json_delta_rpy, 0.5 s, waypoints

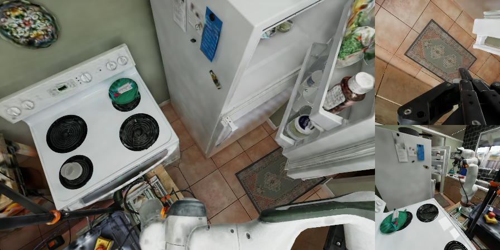R -279 -525 411, 14 -20 -97, 52 -82 24, 0. Camera 50 -181 1073, 28 -20 -94, -59 -81 0

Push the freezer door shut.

{"arm": {"position": {"x": 36.5, "y": -130.7, "z": -41.1}, "rotation": {"roll": -27.6, "pitch": -16.4, "yaw": 11.6}}}
